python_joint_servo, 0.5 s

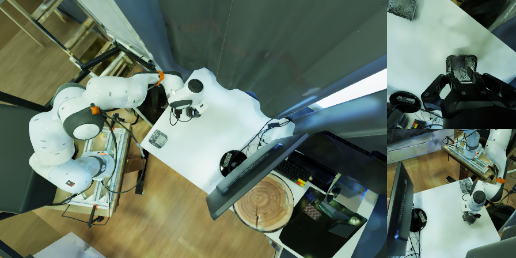R joints 67 43 -30 -98 27 132 20, 506 423 131, -2 -2 -100, -9 100 -2, 45. Camera 543 128 1143, -2 16 -99, 99 13 0
arm.servo_j([1.161, 0.743, -0.531, -1.713, 0.476, 2.298, 0.344])
arm.gripper.move(0.045)

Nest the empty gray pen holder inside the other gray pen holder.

arm.servo_j([1.144, 0.797, -0.501, -1.709, 0.522, 2.372, 0.323])
